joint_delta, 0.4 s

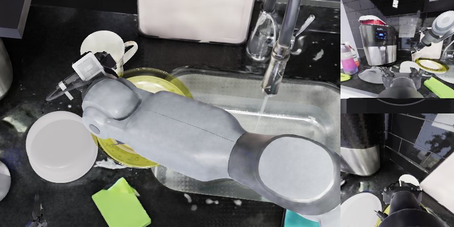R joints 27 80 -87 56 113 -21 28, 798 14 103, 73 13 -68, 36 -91 22, 8. L joints 74 -77 -31 -116 -9 28 5, 531 196 117, 95 -17 -26, -18 -98 1, 89. Camera 185 -27 1154, 39 -9 -92, -23 -97 0

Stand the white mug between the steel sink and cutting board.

R511496503509505491505492
